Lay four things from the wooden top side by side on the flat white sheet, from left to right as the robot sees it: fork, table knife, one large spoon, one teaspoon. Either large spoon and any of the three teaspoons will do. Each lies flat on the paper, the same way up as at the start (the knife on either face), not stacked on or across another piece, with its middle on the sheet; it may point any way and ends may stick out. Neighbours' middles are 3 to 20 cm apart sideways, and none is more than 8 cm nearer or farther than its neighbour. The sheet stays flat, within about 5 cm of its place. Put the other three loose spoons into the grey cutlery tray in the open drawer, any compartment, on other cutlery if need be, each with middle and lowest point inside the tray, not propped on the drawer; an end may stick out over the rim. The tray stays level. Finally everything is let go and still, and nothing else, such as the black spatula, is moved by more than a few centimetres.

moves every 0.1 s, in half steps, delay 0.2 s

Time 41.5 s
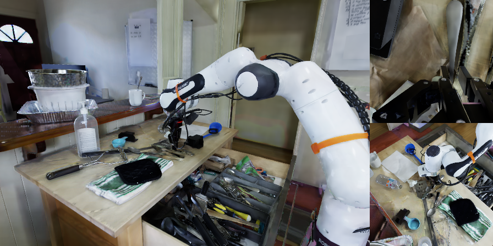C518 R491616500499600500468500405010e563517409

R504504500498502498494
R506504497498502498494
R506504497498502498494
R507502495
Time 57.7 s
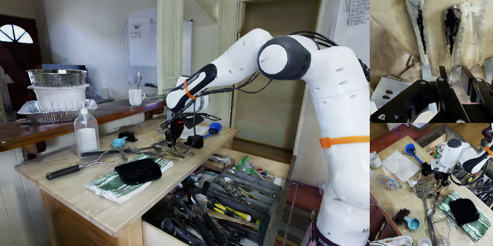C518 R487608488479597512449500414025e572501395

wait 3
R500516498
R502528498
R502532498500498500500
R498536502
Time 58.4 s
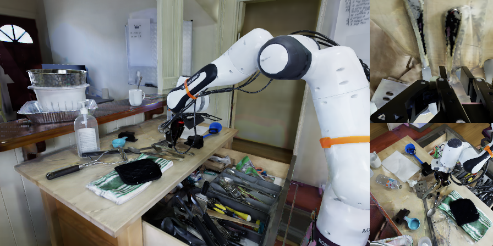C518 R488609487480597512449500414025e572500395

R491534507
R489534511
R484528512503498504500
R484528512503496504500
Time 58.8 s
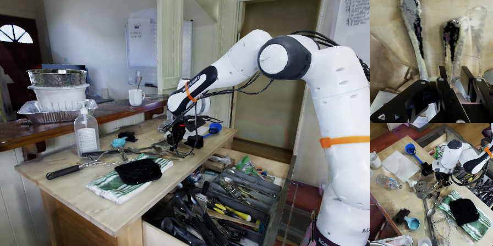C518 R489612486481598511449499414025e572501395

R482528512503496504500
R482528512503496504500
R482530512503496504500
R480524512503496504500
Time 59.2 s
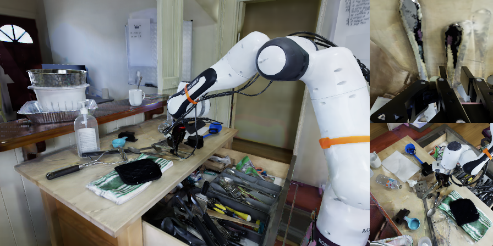C518 R490614486482598511448500414025e571501396

R480520512503496506500
R480514512503496506500
R481512510503496506500
R481510510503496506500
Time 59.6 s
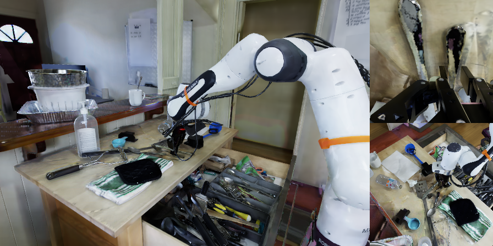C518 R490616486482598511448500414025e570502397

R481510510503496506500
R485512508502498504500
R489510507
R493504505
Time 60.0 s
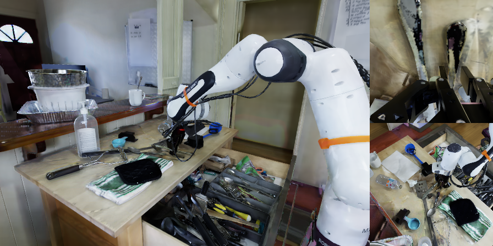C518 R489617486480597512449500414025e570502397

R493498505
R496498503
R496498503
hold
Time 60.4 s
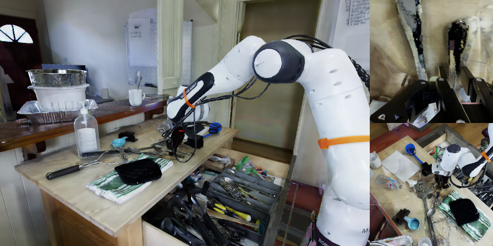C518 R488618487479597512449500414025e569503398

hold
hold
hold
hold
